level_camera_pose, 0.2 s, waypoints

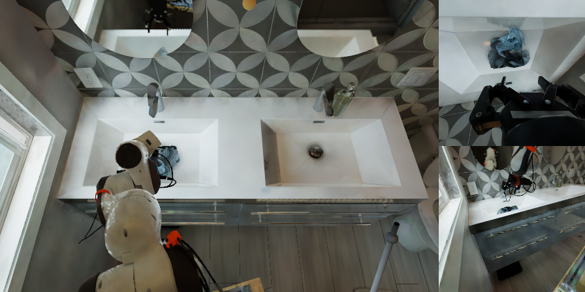R -307 993 487, -15 87 46, -99 -16 -1, 83. Camera 1098, 0 89 46, 100 0 0
R423748372485587546401484499083

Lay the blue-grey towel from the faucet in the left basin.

R425742365485588546401485497083
